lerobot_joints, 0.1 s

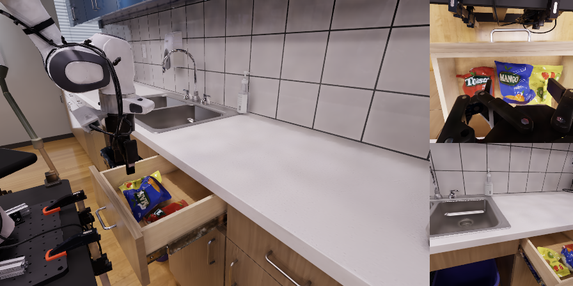R joints 8 -10 -8 -166 -1 153 -5, 334 4 21, -5 2 -100, -6 100 2, 87. Camera 193 -618 339, 55 74 -38, 80 -60 1
{"j1.pos": 7.6, "j2.pos": -9.7, "j3.pos": -8.2, "j4.pos": -165.6, "j5.pos": -0.8, "j6.pos": 153.1, "j7.pos": -5.0, "grip.pos": 100}

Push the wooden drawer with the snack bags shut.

{"j1.pos": 6.8, "j2.pos": -11.2, "j3.pos": -7.1, "j4.pos": -165.9, "j5.pos": -3.3, "j6.pos": 150.6, "j7.pos": -1.9, "grip.pos": 100}
